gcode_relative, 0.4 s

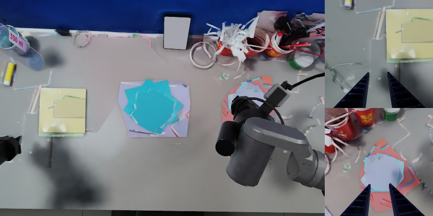R 367 -269 116, 45 -35 -82, -62 -79 0, 35. L 261 407 107, 34 1 -94, 2 -100 0, 35. Camera 286 13 852, 9 -3 -100, 2 -100 3

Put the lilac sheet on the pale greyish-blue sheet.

M2
